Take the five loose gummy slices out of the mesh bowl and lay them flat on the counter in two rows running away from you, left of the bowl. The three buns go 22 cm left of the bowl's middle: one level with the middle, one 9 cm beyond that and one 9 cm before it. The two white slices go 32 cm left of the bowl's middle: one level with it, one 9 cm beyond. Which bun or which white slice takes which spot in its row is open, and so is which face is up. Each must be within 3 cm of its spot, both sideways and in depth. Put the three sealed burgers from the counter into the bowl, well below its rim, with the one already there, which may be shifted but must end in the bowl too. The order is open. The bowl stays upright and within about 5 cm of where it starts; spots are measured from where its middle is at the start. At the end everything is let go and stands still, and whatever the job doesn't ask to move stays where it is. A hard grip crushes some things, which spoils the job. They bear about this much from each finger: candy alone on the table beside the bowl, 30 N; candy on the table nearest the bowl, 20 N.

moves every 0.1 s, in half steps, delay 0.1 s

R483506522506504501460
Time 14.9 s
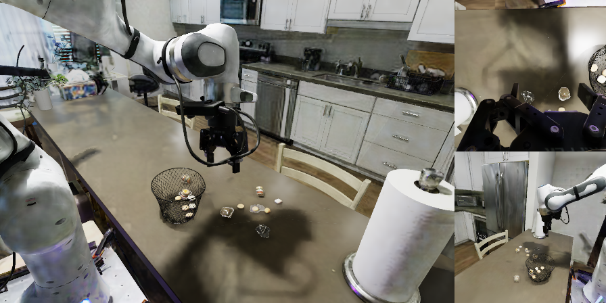C528 R501590389505595469428525565088e407494338

R464512546512508500460
R447520566518512500460
R437524576522514499460
R440522569520514499467
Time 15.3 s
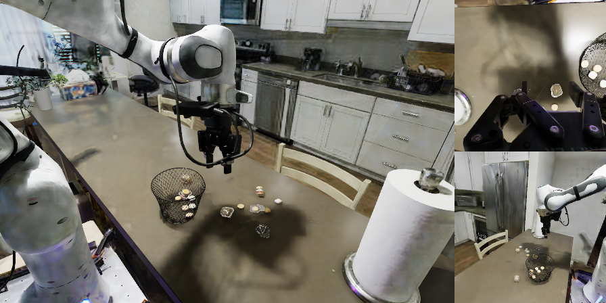C528 R496593395503596474429521568060e407494338

R439522567522514499477
R439522567523516497487
R442522561523516497500
R442524561523514497500
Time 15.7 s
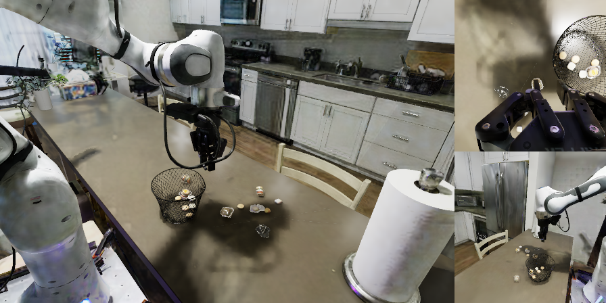C528 R488597406501599483433514573031e406494337

R444524557521514497500
R447522551519514496500
R456518541516512498500
R463514533514510498500
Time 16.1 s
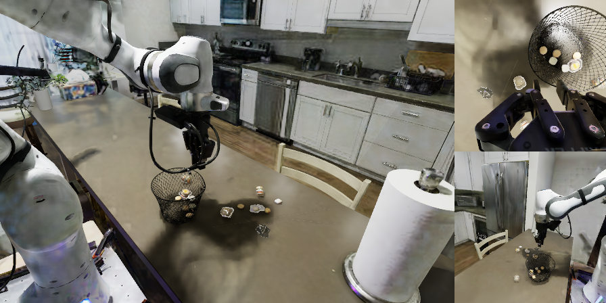C528 R481601415502600492437507578031e404494336

R470510526512508498500
R475508523510508497500
R475506521510508499500
R477504519508506499500
